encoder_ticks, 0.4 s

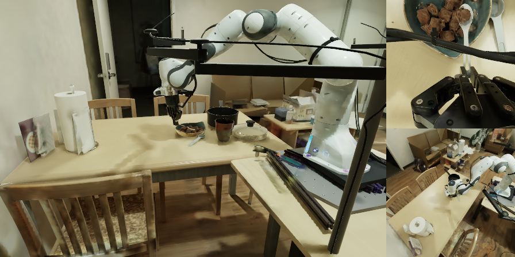R joints 38 51 9 -81 -19 128 -52, 524 485 101, 6 -12 -99, -94 -33 -2, 12. Camera -621 714 509, 90 -26 -35, -28 -96 0
2478,2627,2151,1128,1835,3505,1451,12

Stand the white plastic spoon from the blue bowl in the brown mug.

2206,2475,2345,914,2063,3626,1187,0
